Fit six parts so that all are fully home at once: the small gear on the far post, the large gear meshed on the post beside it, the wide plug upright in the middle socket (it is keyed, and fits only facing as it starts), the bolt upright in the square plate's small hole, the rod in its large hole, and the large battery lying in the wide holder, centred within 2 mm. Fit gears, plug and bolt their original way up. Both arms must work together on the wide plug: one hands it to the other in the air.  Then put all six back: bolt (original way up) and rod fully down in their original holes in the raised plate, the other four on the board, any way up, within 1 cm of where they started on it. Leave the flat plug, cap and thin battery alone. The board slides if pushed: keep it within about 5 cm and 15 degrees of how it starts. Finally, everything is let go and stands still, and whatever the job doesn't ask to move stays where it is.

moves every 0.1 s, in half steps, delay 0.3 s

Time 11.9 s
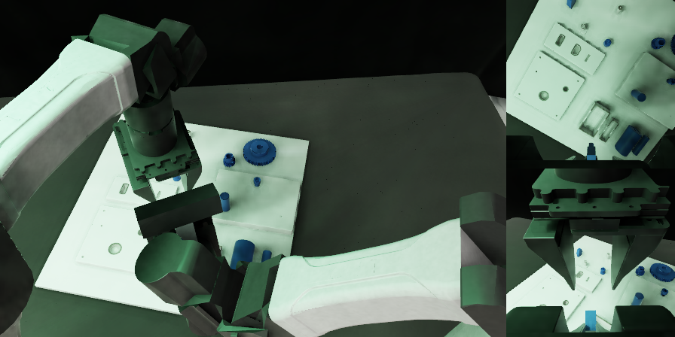C552 R477652340464532588592499538010 L476643347495598517592498538041

hold
hold
hold
L501506496
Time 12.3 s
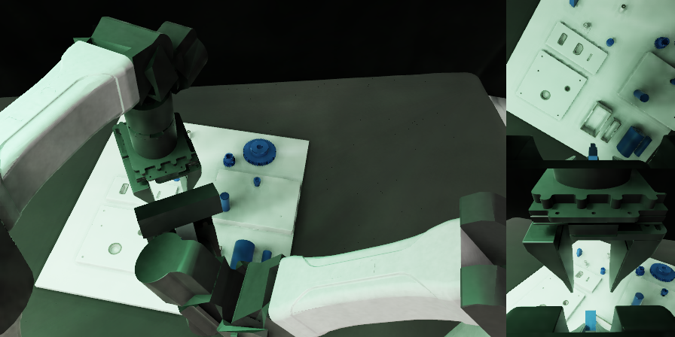C552 R477652340464532588592499538010 L475644347494598517592499539041

L501510494
L502520490500500498500
L506520493
L507516496505500495500
L512510503508500494494
L511508505508500494494
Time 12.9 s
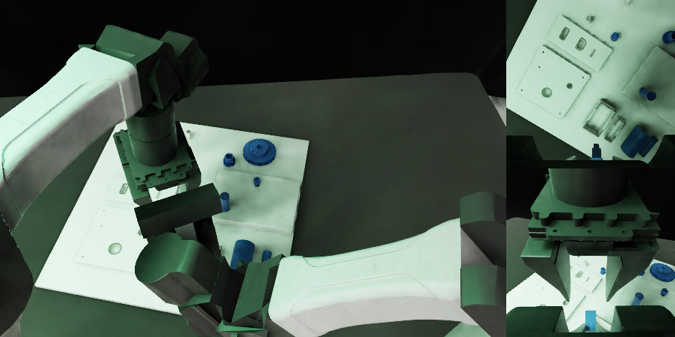C552 R477652340464532588592499538010 L475647345492599514592502539041

L511508505506500493500
L511508505506500493500
L512506503505500495500
L512504503505500495500
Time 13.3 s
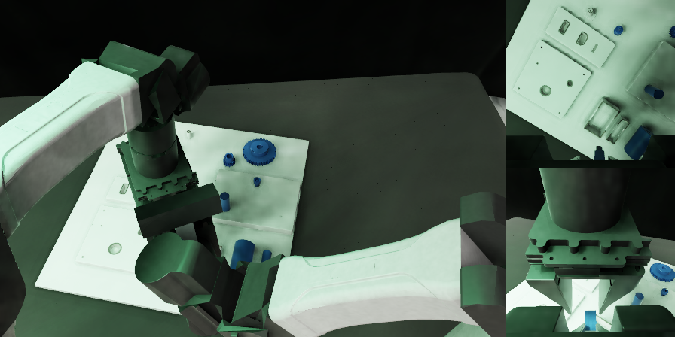C552 R477652340464532588592499538010 L475650343493599514592501539034

L511500505505502495500
L509496506505500495500
L507494506505500495500
L505494505505500495500
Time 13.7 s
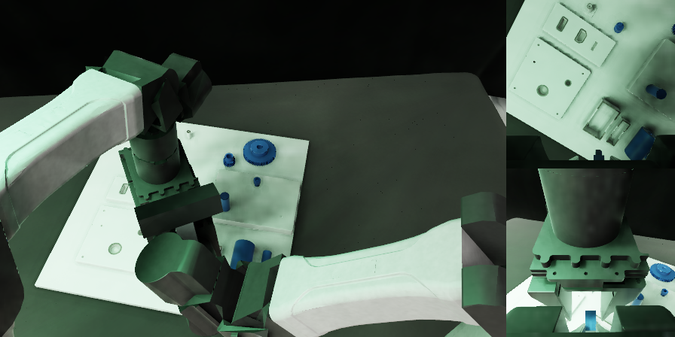C552 R477652340464532588592499538010 L475652343493599514592501539035

L505494503
L505492503
L505494503
L503496503
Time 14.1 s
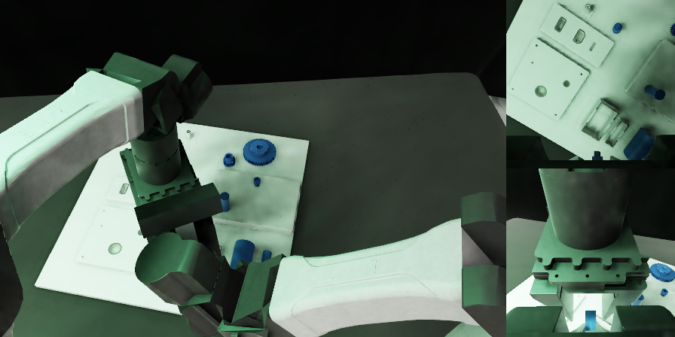C552 R477652340464532588592499538010 L476653343493599515592500539035

L504498501
hold
hold
L500500498498500500465
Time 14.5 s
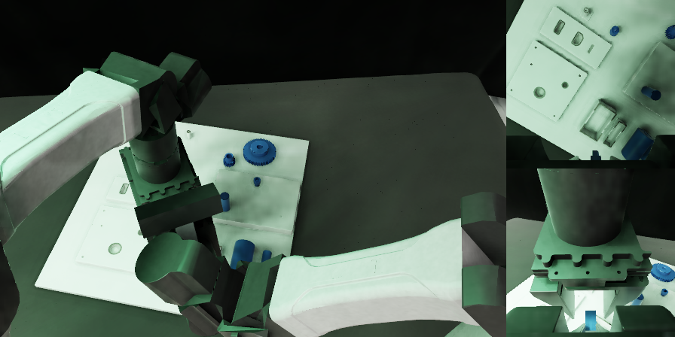C552 R477652340464532588592499538010 L476652344494598517592499539035

L500500500498500500465
L500500500498500500479
L500500500498500500491
L498500500498500500491
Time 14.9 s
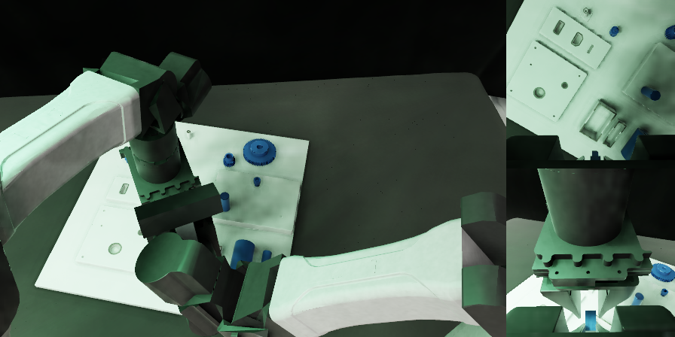C552 R477652340464532588592499538010 L476652344494598517592498539015

L498500500498500500491
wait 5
R500500500500498500525
R500500500500498500525
R500500500500498500523
hold
hold
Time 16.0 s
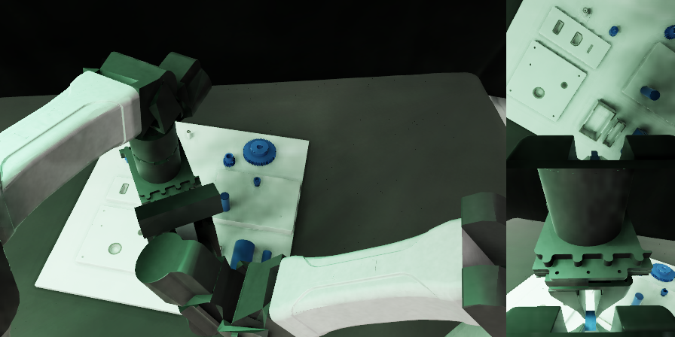C552 R477652340464532588592499538022 L476652344495598517592498539009

hold
hold
R499496494
R504494484
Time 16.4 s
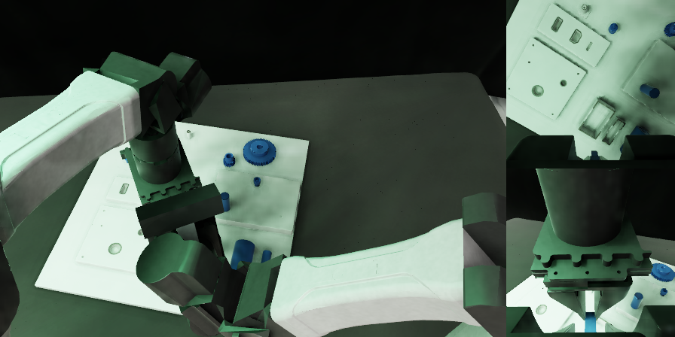C552 R477652340464532588592499538034 L477652343495599516592498539009

R514490468
R520490449
R543490440
R563492439497508493500 L497502503500502502491
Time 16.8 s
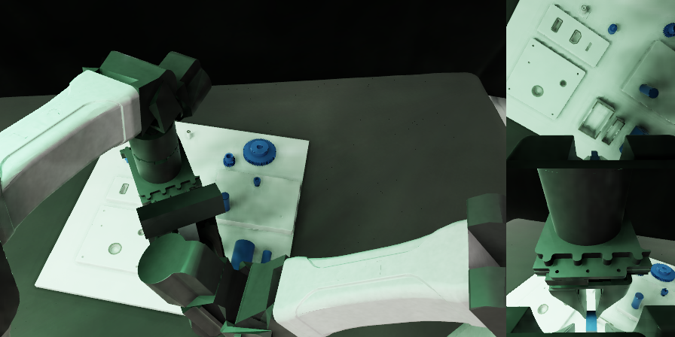C552 R477651339463531587592500539034 L477652343496599517592498539009

R585494450498510491507 L490502516500508502491
R596494459499512487507 L483504529498514501491
R593500470499512485500 L478506534498516501491
R597502473500512484505 L467512546496524501491
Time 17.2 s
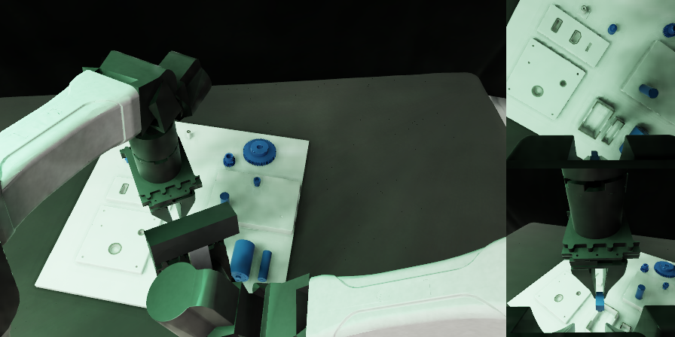C552 R479646328457529585590504544035 L477651344496598517592497538009

R600502474500512484505 L463516553496532501491
R602502474502510482500 L464516559494536501491
R601500490500512482505 L461522563494540501491
R601500507498514481505 L458524564492544500491
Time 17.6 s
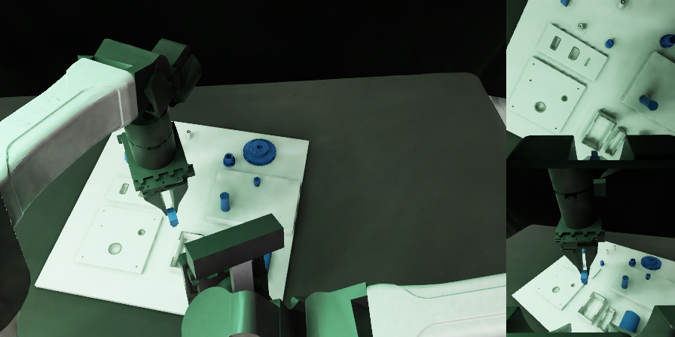C552 R490641322457530585590507543044 L473652350496598517595499532009

R592498517498514481500 L461524555492542500491
R584492536496512483505 L460528556490544500491
R580488555491514484505 L459532554490544500491
R568488559488510483500 L463530553490542500491
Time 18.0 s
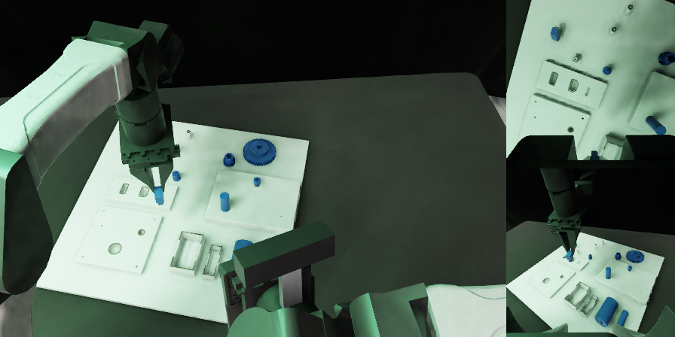C552 R502639319459532585591506541051 L467654362498599516599500516009

R557492554486504482500 L465538543490538500491
R547492552482496481500 L470542534490534500491
R542486551481494483500 L475544527490530498491
R535476553482492490507 L481548518490524498491
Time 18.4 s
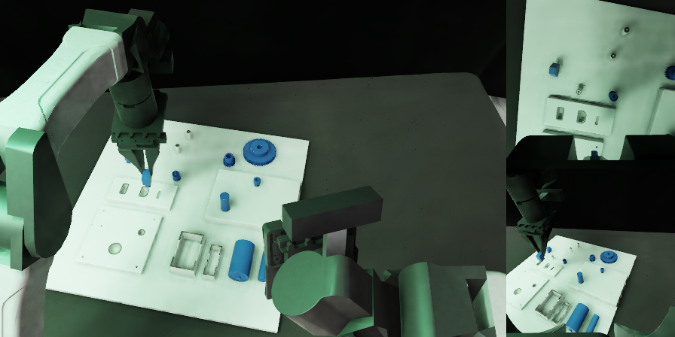C552 R515637328470536588595506529055 L460658373500599514600501498009

R527470553483490492507 L487548511492516498491
R524474555483490494505 L492548506494512499491
R522474556483490494500 L499540506499508498491
R523480561481490494500 L501540506499506496491
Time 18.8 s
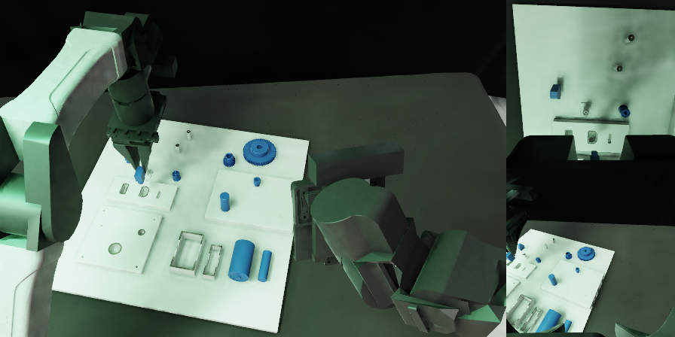C552 R526637338480546586598503521060 L456664378501599511599501486009

R523478561481490495500 L499542504
R526476564482492496507 L500534502
R528478564481492495507 L500530502
R531480561482494496505 L500526502
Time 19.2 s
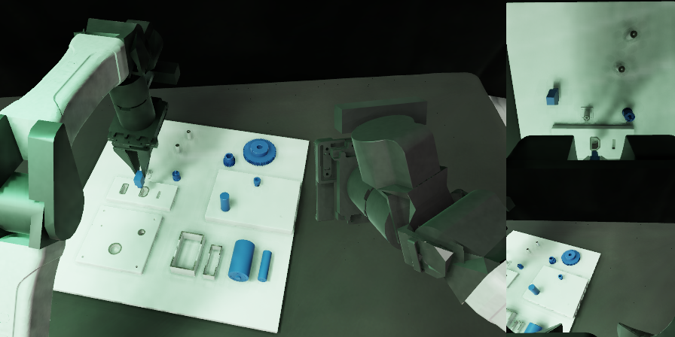C552 R534634349484554583599503517062 L456667378501600510598500482009

R531484552481496495500 L498526501
R525492541481496495500 L498526500
R520496529481496495500 L498522500
R517500522482498496500 L500516500
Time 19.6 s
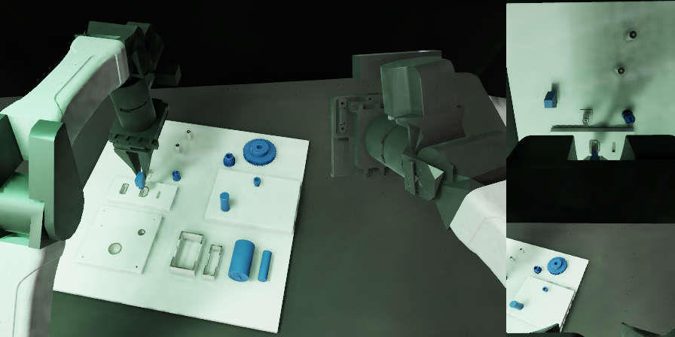C552 R541631360487560579599503514070 L456668378502599510598500481009

R516502518484498496500 L501508502
R515504514484500496500
R514504511486500497500
R512504511486500497500
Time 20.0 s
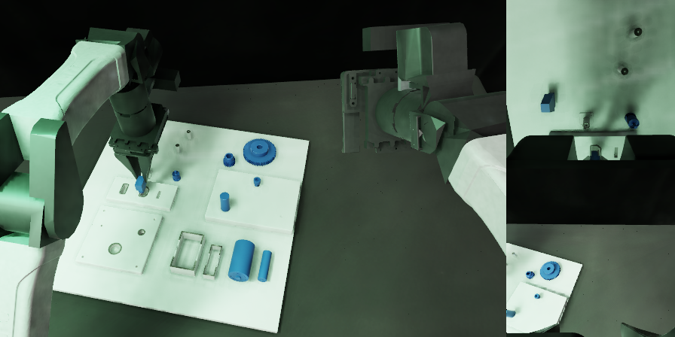C552 R544629366487563576599503514070 L456671378503600509598499481009

R514502511486500497500
R513502513486502497500
R514502511488502497500
R509504506488502497500
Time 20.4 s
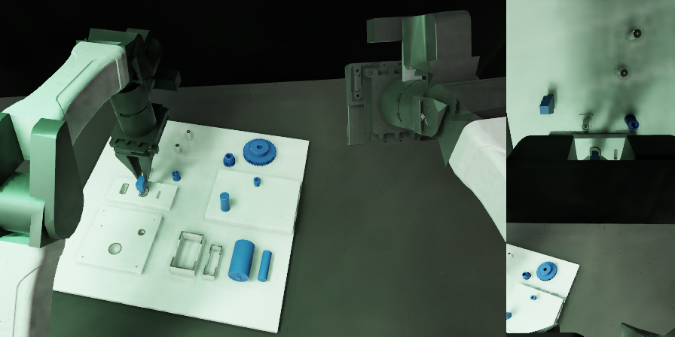C552 R546628369488565575599503514070 L456671378503600509598499481009

R508506502488500497500
R504506501490500498500
R504506501490500498500
R504506501490500498500
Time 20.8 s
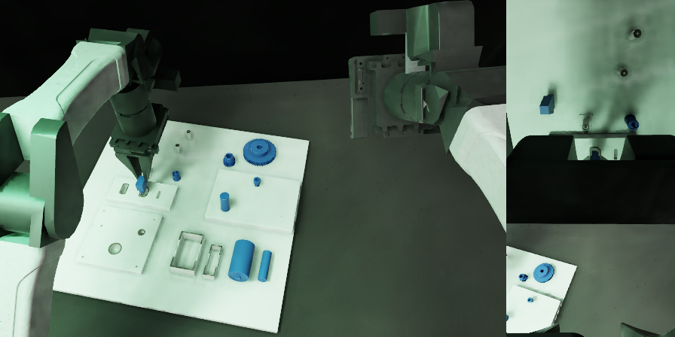C552 R547628370488566574599503513070 L456671378503600509598499481009

R504506501490500498500
R504506501492500498500
R504504499
R503502497
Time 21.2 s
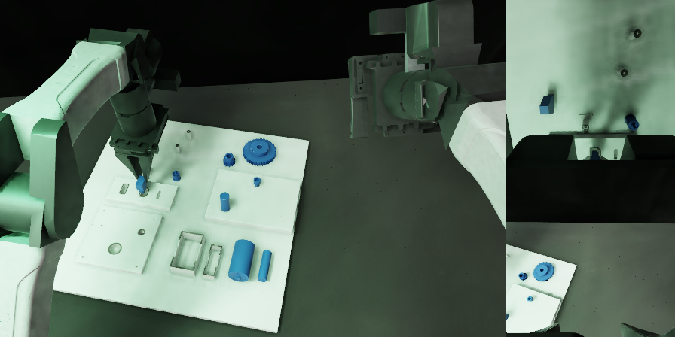C552 R547628370488567573599502514070 L456671378503600509598499481009

hold
hold
hold
hold
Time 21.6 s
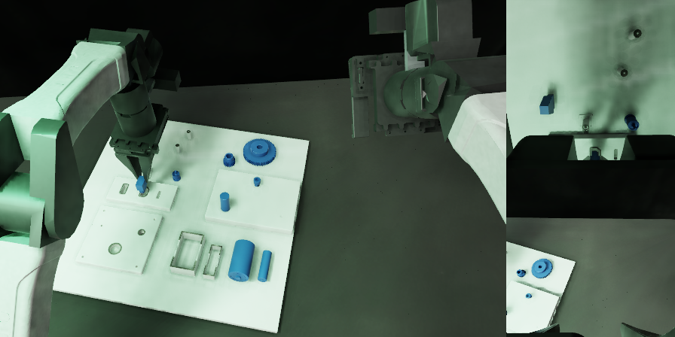C552 R548629370489570571599502513070 L456671378503600509598499481009

L500500498500496502491
hold
L500502498
L501504496
L501510496498496501491
L501514496496496501491
L502512500
L502506500
L502506500
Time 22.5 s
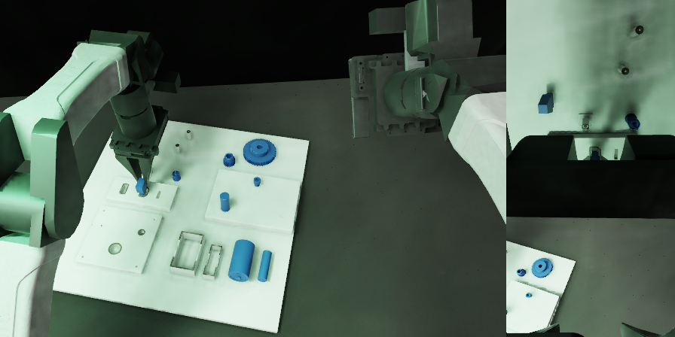C552 R548629370489570571599502514070 L456672378503600508598499481009

L502506500
L502506500
L502506500
L502506500
L502506500
L500506500
L506506518507498497491
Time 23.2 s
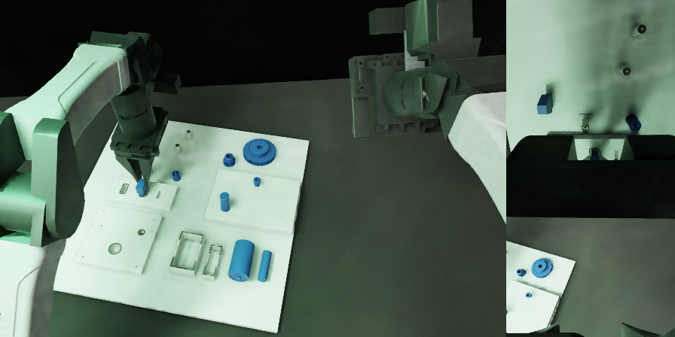C552 R548629370489570571599502514070 L456673378503600508598499482009

L513506534514496493491
L516506545518496492491
L520508556523498491491
L523508559525500489491
